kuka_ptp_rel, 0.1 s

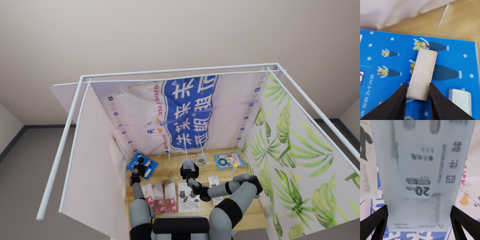R joints -66 39 -112 -110 -120 38 -70, 437 -55 257, 97 5 -25, -6 100 -1, 74. L joints 3 2 25 -85 -29 21 -51, 552 303 29, 68 -29 -67, -39 -92 0, 27. Camera -117 -12 1316, 68 0 -74, -2 -100 -3

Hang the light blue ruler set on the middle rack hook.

R: PTP_REL {A1 0.08, A2 -0.43, A3 0.10, A4 0.74, A5 0.07, A6 0.55, A7 0.25}
R: GRIP(69.7)
L: GRIP(22.1)
